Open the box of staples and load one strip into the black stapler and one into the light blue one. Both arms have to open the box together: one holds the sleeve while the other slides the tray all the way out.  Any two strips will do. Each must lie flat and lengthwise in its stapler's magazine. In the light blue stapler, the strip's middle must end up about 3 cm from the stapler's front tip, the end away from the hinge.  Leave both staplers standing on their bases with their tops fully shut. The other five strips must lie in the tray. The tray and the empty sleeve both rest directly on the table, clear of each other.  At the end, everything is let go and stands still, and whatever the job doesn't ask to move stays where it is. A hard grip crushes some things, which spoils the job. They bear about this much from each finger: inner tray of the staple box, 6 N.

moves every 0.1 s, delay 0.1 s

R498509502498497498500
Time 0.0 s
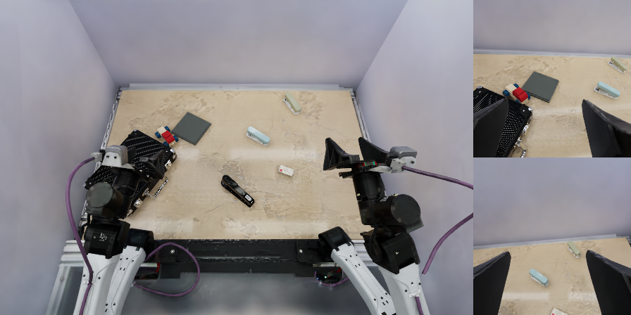C562 R568630337491476597597519514086 L437659345517497598597484482086

R497517505497494496500
R492536510494488492500
R480550511491477490500
R465563512488465488500
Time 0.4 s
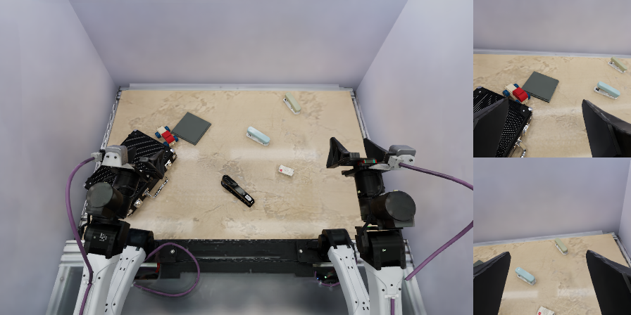C562 R574637340496482598599514507086 L437659345517497598597484482086

R456566512488458486500
R454567512489455484464
R459569514490456481464
R468569515491460480475
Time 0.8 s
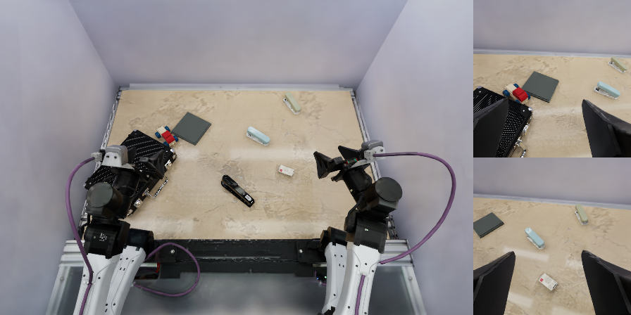C562 R566662346464502593593510535063 L437659345517497598597484482086

R473569515493463479500
R476569515495464478500
R476570515496463478500
R478571516497464479500
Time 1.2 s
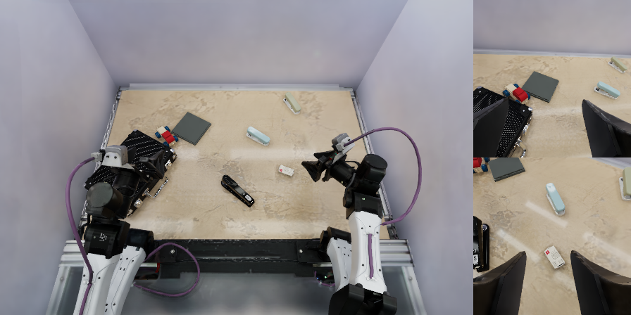C562 R560686352437526574577507563050 L437659345517497598597484482086

R480570516497465480500
R483556516500467482500
R485543517503470484500
R489528514504476488500
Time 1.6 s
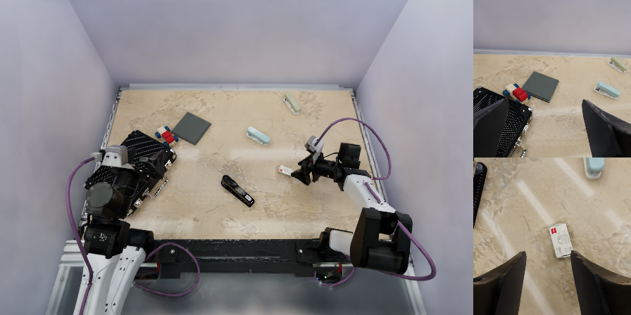C562 R554713356424547545554508584050 L437659345517497598597484482086

R492521510503482490500
R495509505504488494500
R497501503504493497500
R497496501503495499500
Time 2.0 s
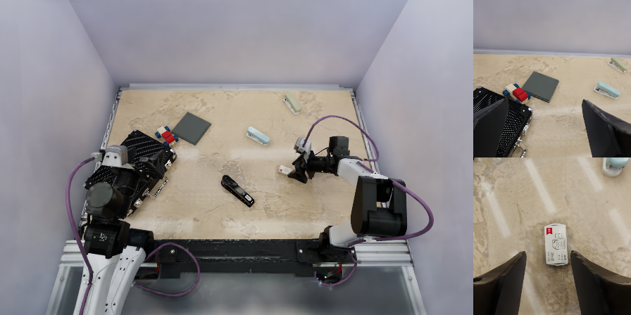C562 R553721359422554532541503591050 L437659345517497598597484482086

R497495501502497500500
R496495500501497500500
R496494501
R496495501
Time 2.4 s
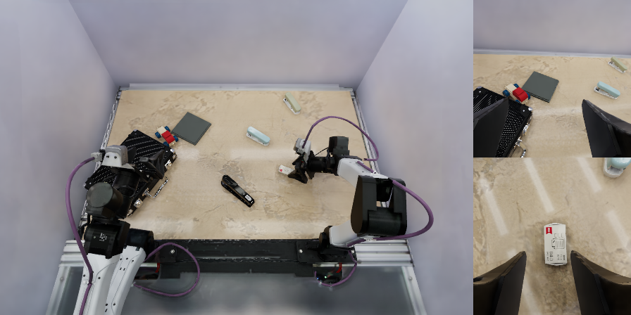C562 R553721359422554532539501592050 L437659345517497598597484482086

R497496500
R498498499
R499499498
hold
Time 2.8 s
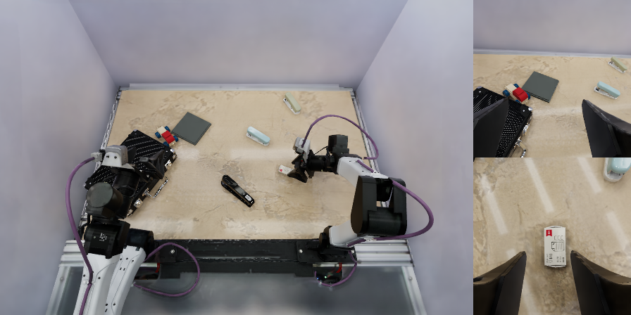C562 R552720359422555531537501593050 L437659345517497598597484482086

hold
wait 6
R500506504
R501514508
R501522509
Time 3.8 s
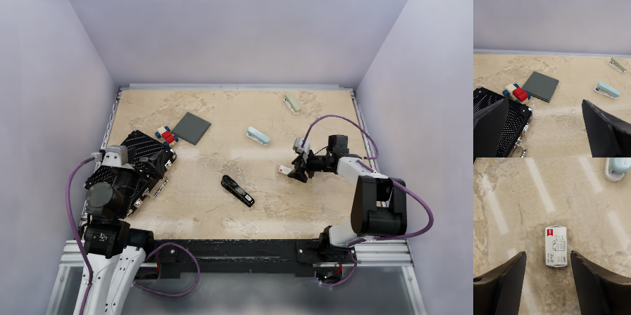C562 R552721359422555530537502593050 L437659345517497598597484482086

R501526509
R501524507
R501523503
R500518499
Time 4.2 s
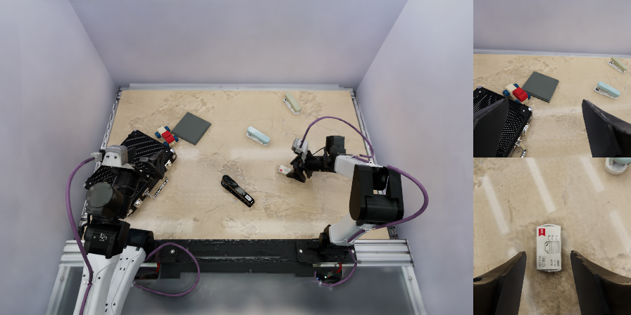C562 R552727362422555530537502593050 L437659345517497598597484482086

R500514496
R500509496
R500508495
R500508494
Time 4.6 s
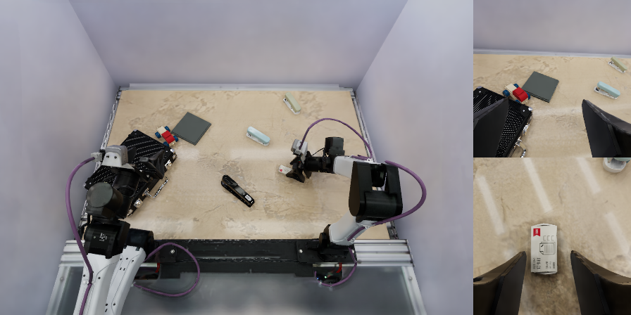C562 R552729363422554531537500593050 L437659345517497598597484482086

R500508493
R500508494
R500505496
R500502499
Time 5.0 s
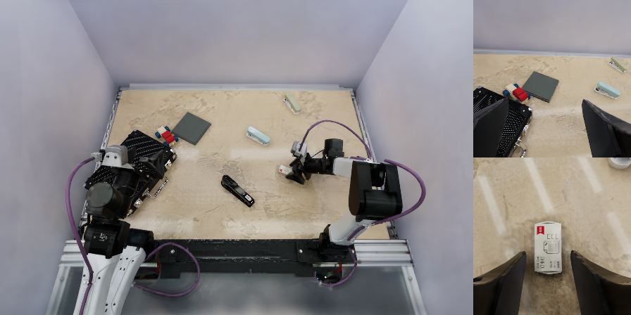C562 R552730362422554531537501593050 L437659345517497598597484482086

hold
hold
R501500500500500500476
R501500500500500500476
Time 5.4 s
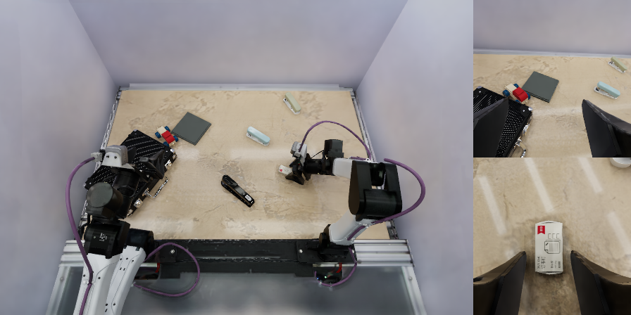C562 R552731362422554531537501593047 L437659345517497598597484482086

R501500500500500500483
hold
hold
hold
R500500499499500500506
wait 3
R499489499
R498479500
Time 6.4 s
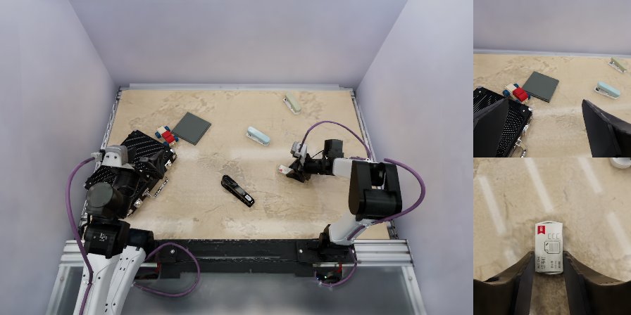C562 R552731361421554530537501593030 L437659345517497598597484482086

R484477507499497498500 L507507503500505501500
R470475517501494496500 L514513507499509503500
R456481525501492493500 L529527514499518506500
R452490526499493491500 L542534520500527508500
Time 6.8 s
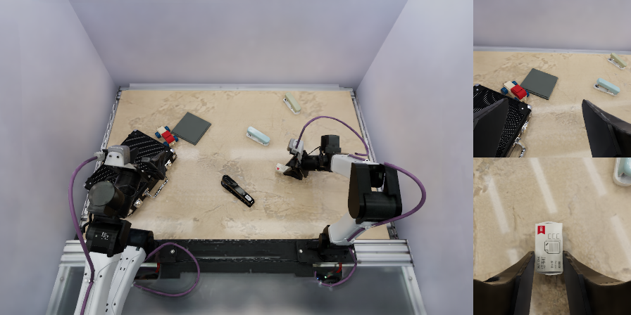C562 R546726363420554525530501595030 L438663347520500598597484480086

R455500526496495490500 L556541524501536511500
R458504526496497490500 L564541525503542511500
R466502523497498490500 L569536525507546511469
R472500520498499491500 L571532524510548510469
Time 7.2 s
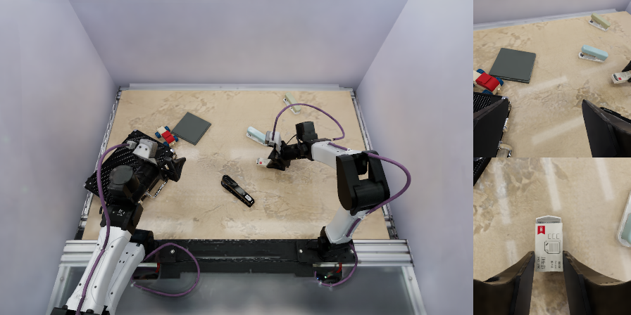C562 R530725369421559514518501598030 L451684355547516587588487455082

R486499515499502493500 L573527523513550509479
R496499510499504495500 L573523522515551508500
R503503506500505499500 L572515525517551506500
R504506506501504504500 L572507531520551504500
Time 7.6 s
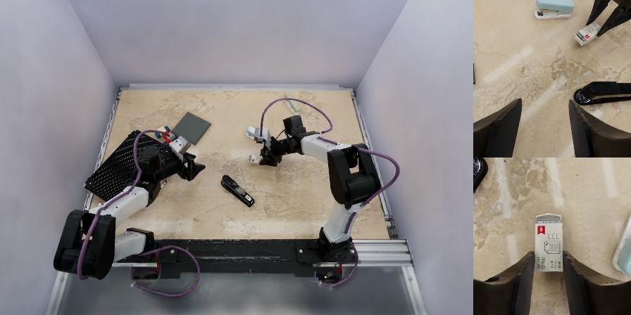C562 R524725372423562511515502599030 L470708362577532555562485423056

R504509507502504507500 L571514530518551504500
R503511505502503510500 L568527525513551505500
R501509507503503509500 L561533516507547506500
R498505507503502507500 L553536508503543507500
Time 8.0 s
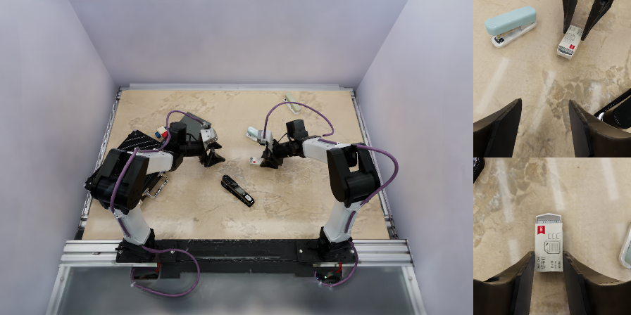C562 R526729371420559512517503599030 L491718376592533519522497402056

R496503508504501505500 L538528496499535505500
R496503508503501503500 L527520490497528503500
R497503506502501502500 L513508483496519501500
R498502504 L506499482496512499500
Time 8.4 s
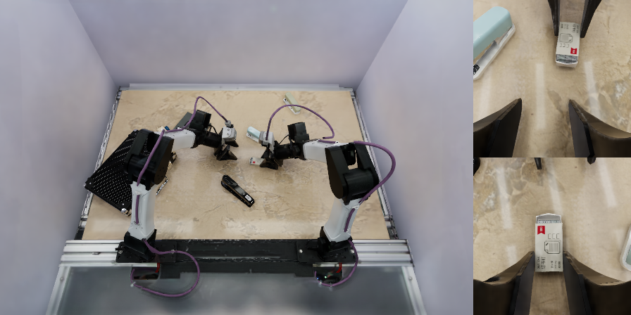C562 R525731372418555513517502599030 L503729382591541492492500400056

R500501504 L504492483497508497500
R501501503 L505488487498507496500
R500501503 L506487490498506495500
R500501503 L507486491498505495500
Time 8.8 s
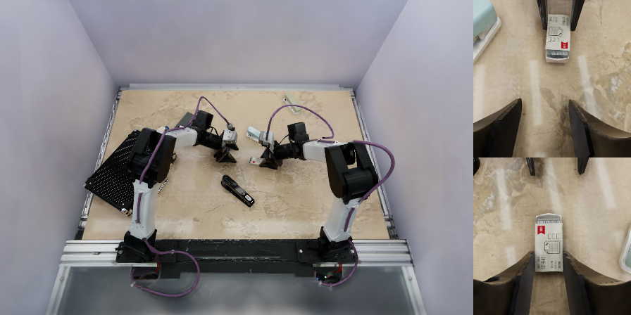C562 R525731372417555513516501599030 L502731380589543487487498401056

R500501503 L507486494499504495500
R501501502 L506489496499503496500
R501501502 L503491499500502498500
L501493501
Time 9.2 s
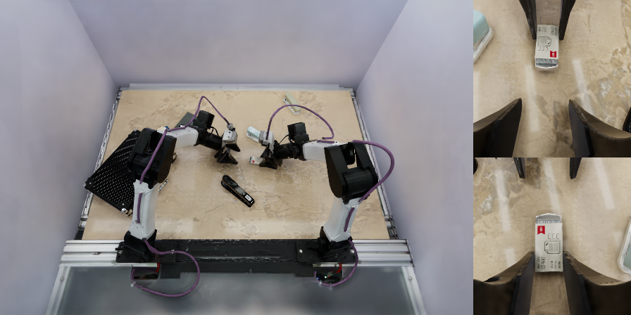C562 R525731373417554514517501598030 L504729378590539483483496402056

L500497501
hold
hold
hold
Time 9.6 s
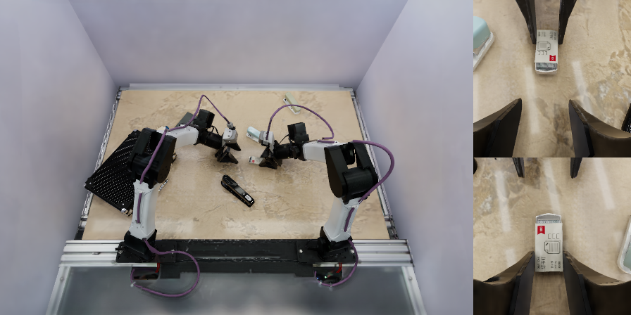C562 R525731373417554514518501598030 L504728378590539482482496402056

L507502499501501500500
L515505498501502500500
L522507496501503500500
L526509498501503500500
L523512500
L517516502
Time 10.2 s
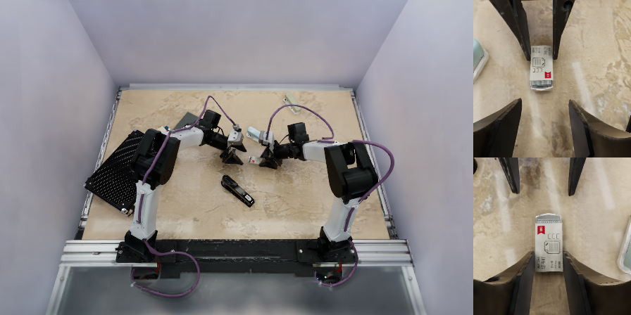C562 R525731373417554514518501598030 L511727375590538478477499403056

L513516503498498502500
L512515504498497502500
L508513505499497502500
L505513506499497502500
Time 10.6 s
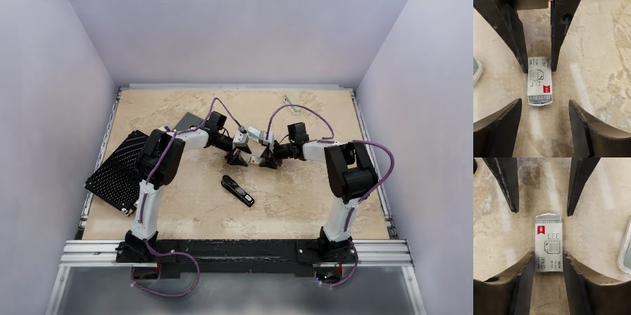C562 R525731373417554514518501598030 L515728374590537477475498403056

L502513507499497503500
L500514507499497503500
L500514507499497503500
L499514506499497503500
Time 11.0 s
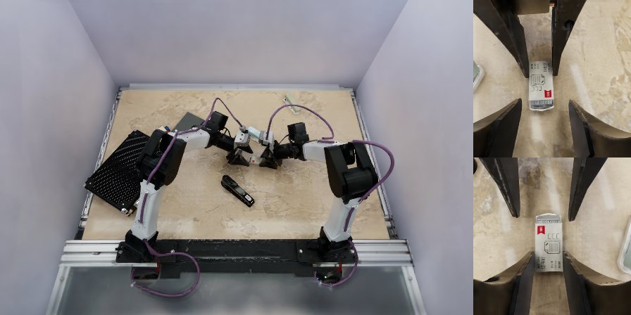C562 R525731373417554514518501598030 L516728374590536477475499403056

L499513505499497503500
L499508504500497502500
L500502504501498501481
L500499503501499500481
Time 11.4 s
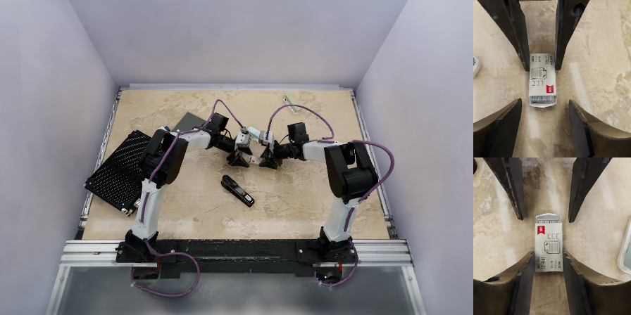C562 R525731373417554514518501598030 L516731375590538478478497403053

L499499500500500500486
hold
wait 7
L500500499500500500495
L500500499500500500495
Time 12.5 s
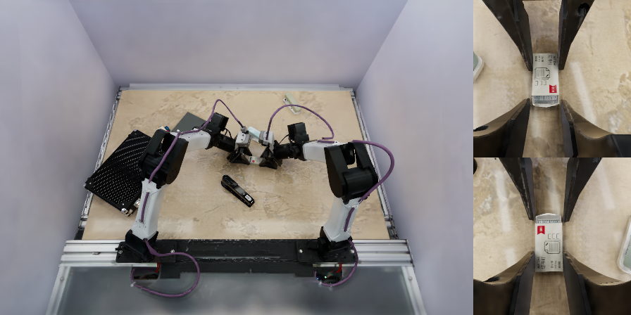C562 R525731373417554514518501598030 L516731376590539479478497402036

L500499499500500500495
L500499499500500500495
L500500499500500500495
hold
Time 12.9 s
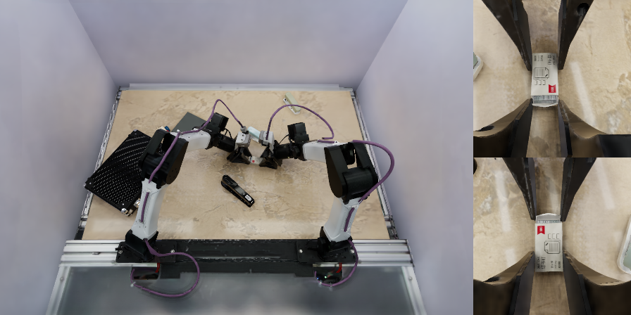C562 R525731373417554514518501598030 L516731375590539479478497402029

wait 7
L498499501
L495499501
L492499502
L491499502
L486499502
L481499503
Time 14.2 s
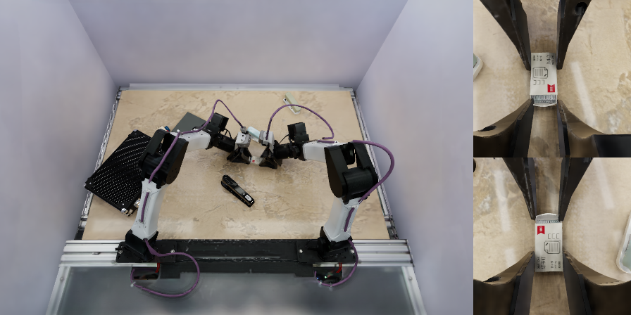C562 R525731373417554515518501598030 L516732375590539479478497403028

L476499504
L474499504
L473498504
L474497503
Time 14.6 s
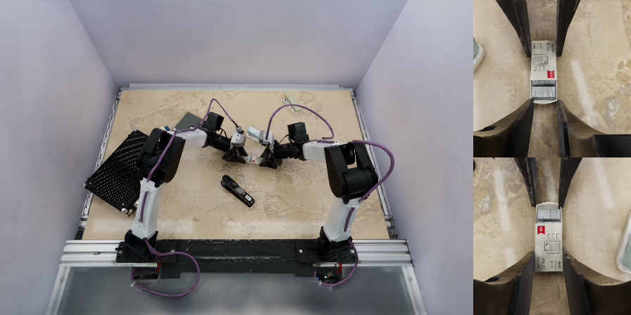C562 R525731373417554515518501598030 L511732377590539479478498403028

L475496503
L477495501
L479495500
L479494500
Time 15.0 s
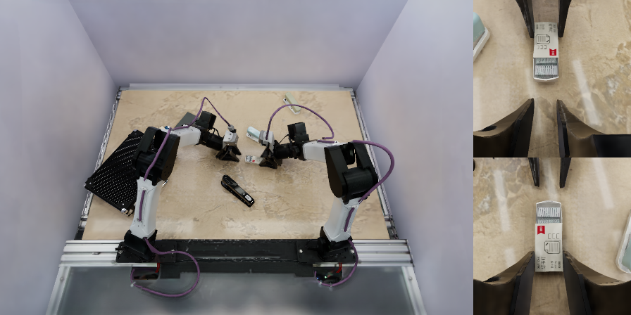C562 R525731373417554515518501598030 L505733378590538479478499402027

L484494500
L490494500
L494494500
L496494500
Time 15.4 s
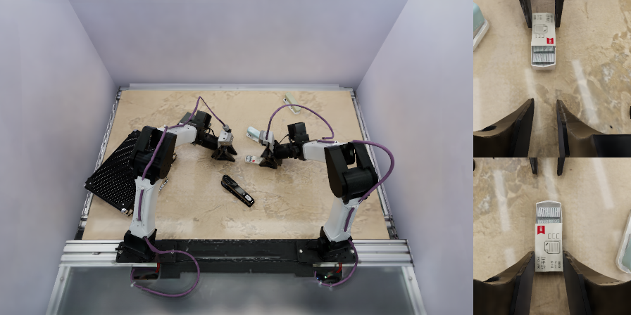C562 R525731373417554515518501598030 L501733379590538479478499403027

L497494500
L497494501
L497494501
L498494503
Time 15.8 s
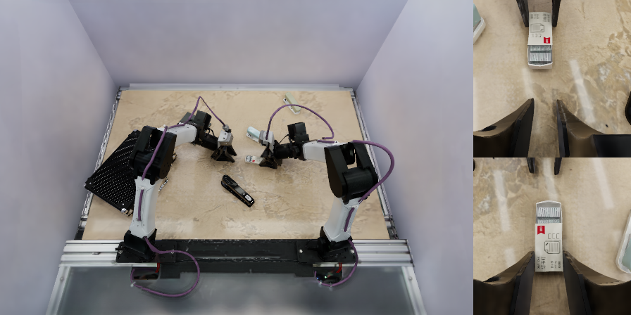C562 R525731373417554515518501598030 L500732378590538478477496403027

L499495503
L501496503
L501497502
L501498502
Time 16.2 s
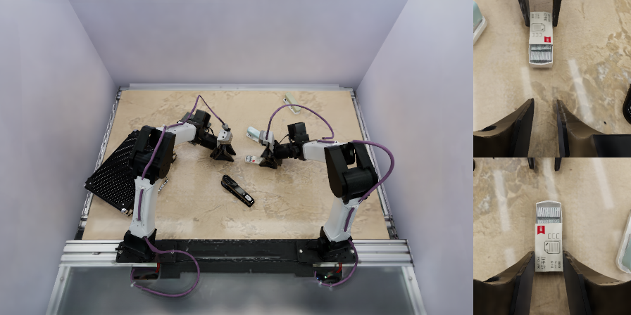C562 R525731373417554515518501598030 L500732378590538478478496403027

L501498501
L501498501
L501498501
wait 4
L501500500500500500523
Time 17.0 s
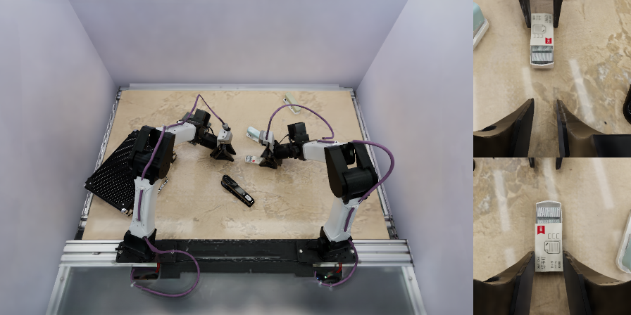C562 R525731373417554515518501598030 L500731378590539478478496403027

L501501500500500500523
L500501500500500500516
hold
hold
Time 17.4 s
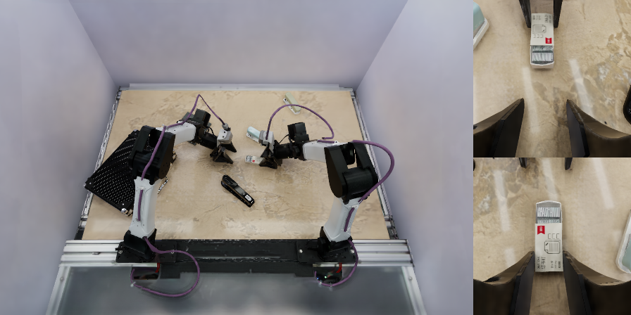C562 R525731373417554515518501598030 L500731378590539478478496403050

hold
L510499499
L518498498
L525498498
L530498496
L527499495
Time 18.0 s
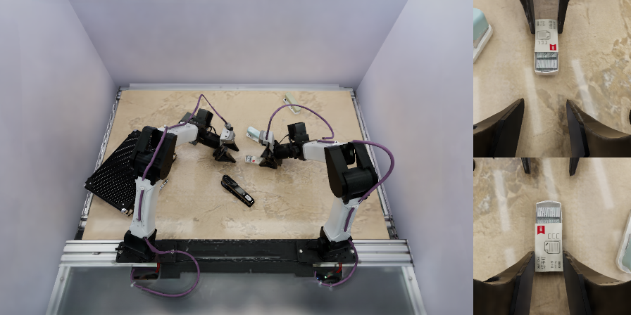C562 R525731373417554515518501598030 L504731379590539479478498403050

L521501497
L516503498
L513504498
L510505497
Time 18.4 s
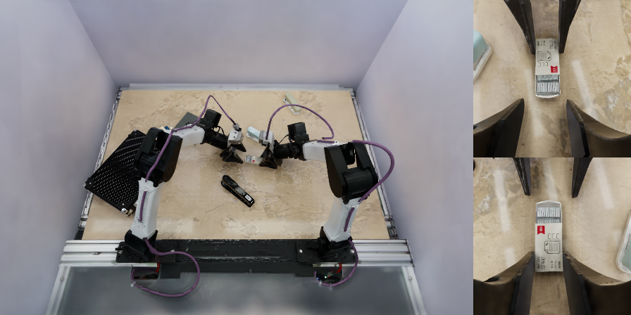C562 R525731373417554515518501598030 L510730378590538478477499403050

L506506496
L503507496
L501507496
L500508496
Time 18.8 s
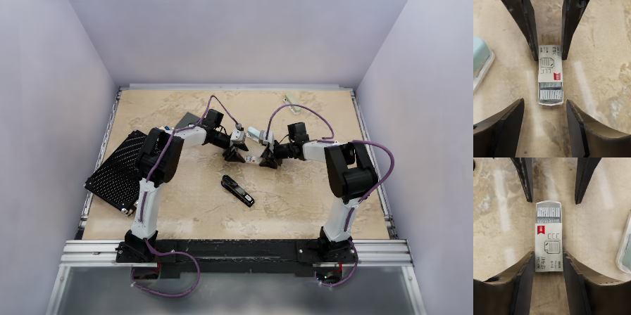C562 R525731373417554515518501598030 L512729378590538479478499402050

L500508496
L500508496
L500508495
L500507495498500501487
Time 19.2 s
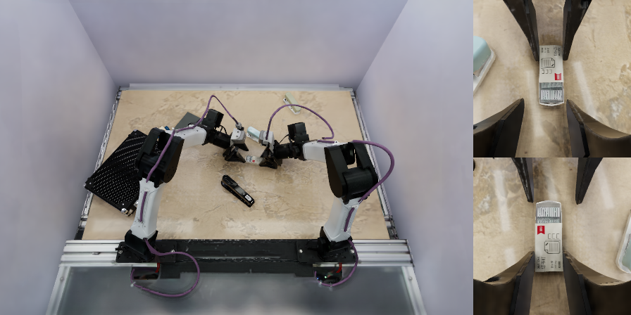C562 R525731373417554515518501598030 L512729379590538480478499402050

L499507496498500501487
L499507497498500501491
L499505499
L499504500
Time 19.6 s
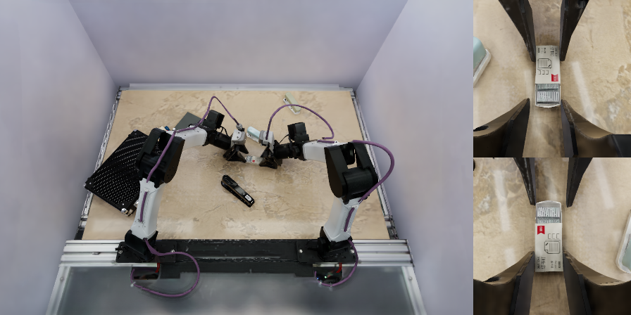C562 R525731373417554515518501598030 L512730377590539479478497402037

L499504500
L499504500
L499504500
L499504500
L499504500
L499502500
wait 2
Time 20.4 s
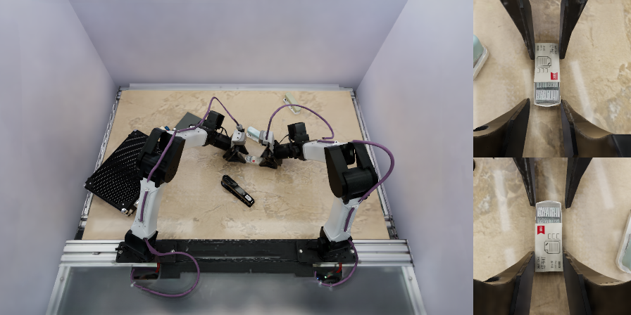C562 R525731373417554515518501598030 L512731377590539479478497402037

hold
L500499500501500500495
L500499500501500500495
L500499500501500500495
L500499501501500500495
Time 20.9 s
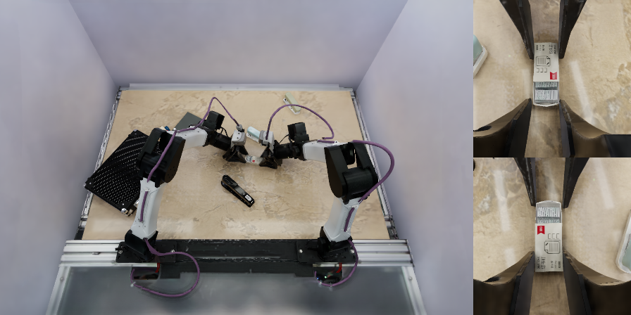C562 R525731373417554515518501598030 L512731377590539479478496402033

L500499501501500500495
L500498502501500500495
L500498502
L500498503
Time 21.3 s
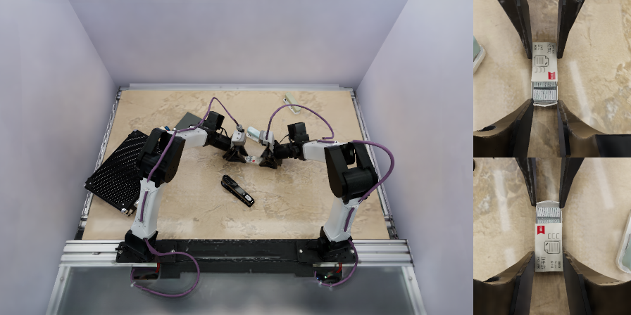C562 R525731373417554515518501598030 L512731377590539478478495403028

L501498503
L501498503
L501498503
L501498503
L500498503
L501498503
L500498503
L501498502
L501498502
L501498502
L500499502
L500499503
L500499502
L501499502
L501499502
L498498502
L496498503
L495498503
L494498502
L491498503
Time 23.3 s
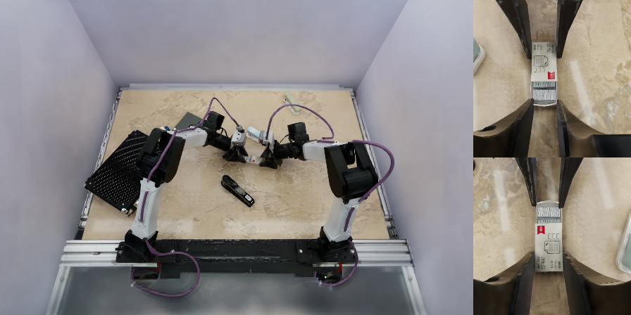C562 R525731373417554515518501598030 L512731377589539478477497403028

L487498503
L483498504
L480498505
L476498505497498500500
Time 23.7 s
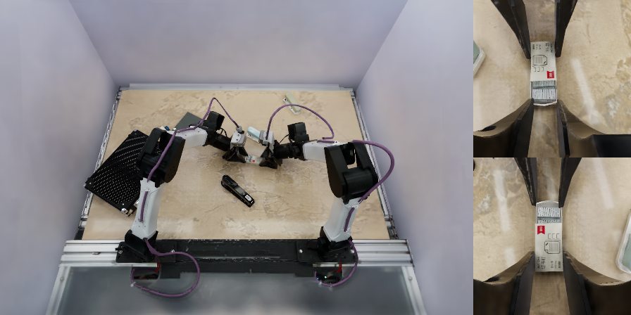C562 R525731373417554515518501598030 L512731377589539477475500403028

L474498506496498500500
L473497505496498500500
L474496504496498500500
L478497496493500499500
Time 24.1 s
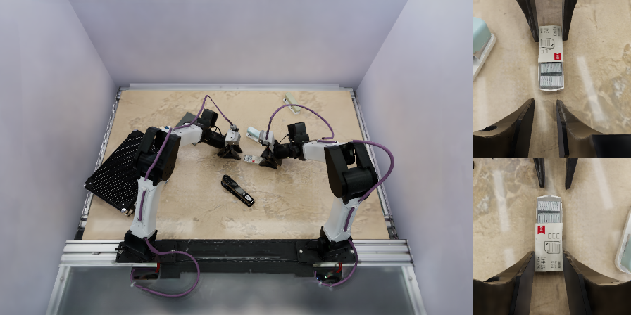C562 R525731374417554515518500598030 L505731381589541481478503402027

L483498489492502499500
L489497486491502498500
L494497485491502498500
L496498484490501498500
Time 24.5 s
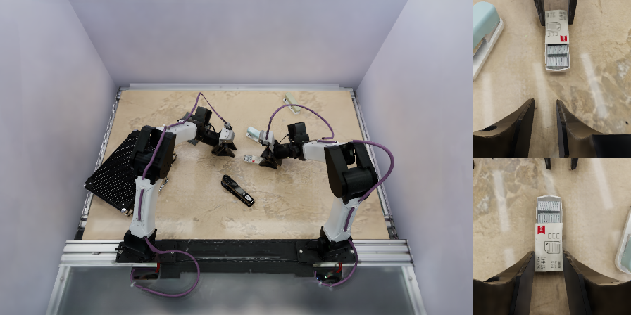C562 R525731374417554515518500598030 L501731383589542483478505402027

L498497484490501498500
L498497485490501497500
L498497485490501497500
L498497486490501497500
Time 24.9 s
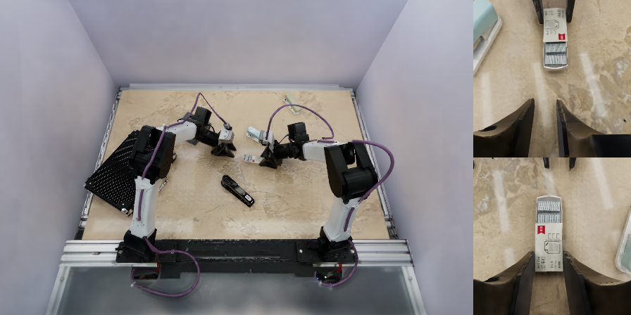C562 R525731374417554515518500598030 L500732383589542482478504402027

L499497488492501497500
L500497491494501498500
L501498494496500498500
L501499496
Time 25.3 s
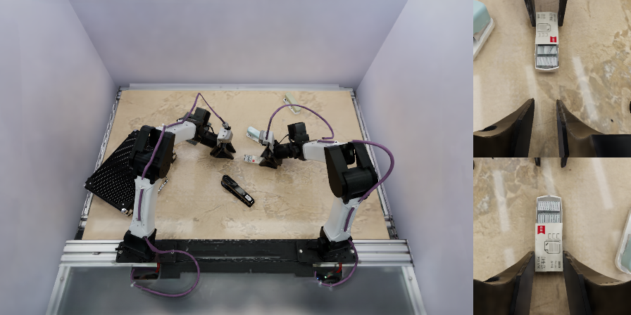C562 R525731374417554515518500598030 L500731380589540479478498403027

hold
hold
hold
L501500503
